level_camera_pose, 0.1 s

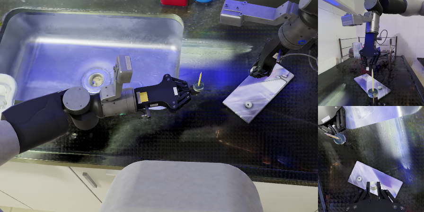R 166 759 463, -29 96 8, 37 4 93, 15. L 27 778 427, 98 9 18, 18 0 -98, 2. Camera 858, -6 89 45, 100 7 0
R541690366471596508537504593015 L507694357598509518518500402002

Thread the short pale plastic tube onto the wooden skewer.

R531679360458590511534504594000 L507694357598509518518500402000
